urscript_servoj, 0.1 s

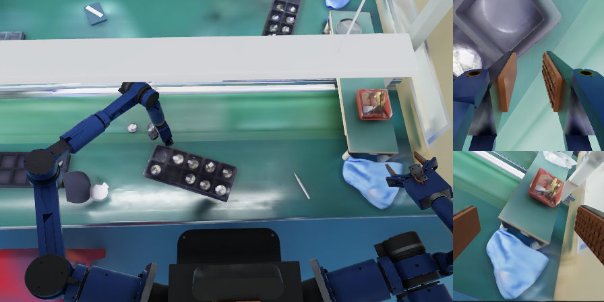R joints 85 -89 -152 76 116 -35, 324 -506 358, 80 3 -60, 30 -89 35, 75. L joints 4 62 -55 78 -76 21, 534 241 57, 0 0 -100, 86 50 0, 23. Camera -14 21 1295, 38 -1 -93, -2 -100 0
servoj([1.4833, -1.5468, -2.6549, 1.3236, 2.0313, -0.6079]) # right
rq_move(0) # right
servoj([0.0662, 1.0736, -0.9563, 1.3635, -1.3237, 0.3697]) # left
rq_move(177) # left

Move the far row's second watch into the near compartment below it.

servoj([0.0529, 1.0494, -1.0887, 1.3866, -1.3143, 0.5457]) # left
rq_move(171) # left
